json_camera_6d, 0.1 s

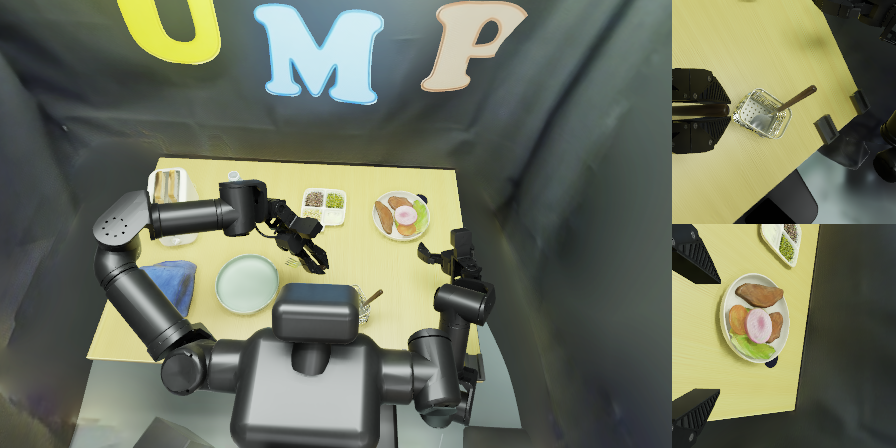R 319 52 1300, -18 -38 91, 98 -17 12, 108. L -41 124 1161, 49 63 61, -51 77 -38, 14. Camera 1266, 1 -53 -85
{"right": {"position": [0.319, 0.052, 1.300], "rotation": [-0.105, -0.910, -0.401, 0.979, -0.166, 0.120], "gripper": 0.108}, "left": {"position": [-0.041, 0.124, 1.161], "rotation": [0.702, 0.126, -0.701, -0.515, 0.770, -0.377], "gripper": 0.014}}

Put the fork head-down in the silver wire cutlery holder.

{"right": {"position": [0.319, 0.052, 1.300], "rotation": [-0.105, -0.910, -0.401, 0.979, -0.166, 0.120], "gripper": 0.108}, "left": {"position": [-0.002, 0.101, 1.145], "rotation": [0.710, -0.014, -0.704, -0.398, 0.816, -0.418], "gripper": 0.000}}
